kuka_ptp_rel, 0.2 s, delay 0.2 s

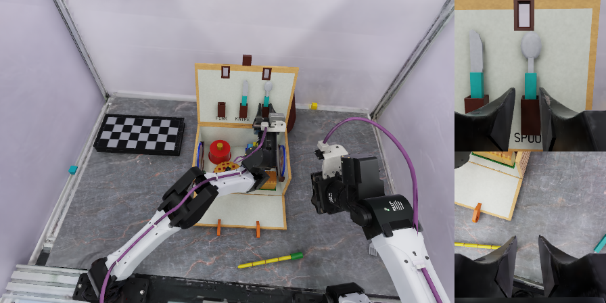R joints 13 58 61 -54 -4 -5, 239 -236 219, 60 21 -77, 34 -94 1, 29. L joints -49 156 119 78 -45 32, 531 -91 235, 88 7 46, 8 -100 0, 30. Camera -83 -12 884, 55 3 -83, 8 -100 2

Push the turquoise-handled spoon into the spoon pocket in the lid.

R: GRIP(29.9)
L: PTP_REL {A1 -0.20, A2 0.59, A3 -0.74, A4 -0.92, A5 -0.87, A6 0.22}
L: GRIP(30.0)
